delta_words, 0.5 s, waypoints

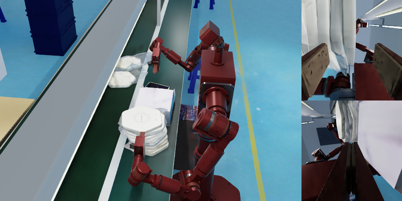R 25 1069 1890, -11 31 -94, 5 95 31, 0. L -42 1126 1310, 11 0 99, 1 -100 0, 47. Camera 1300, 0 56 83, 100 0 0

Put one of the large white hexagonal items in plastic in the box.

R left 62 up 13 near 113 tipnear 3 ccw 4 tipright 3 L right 0 close 1
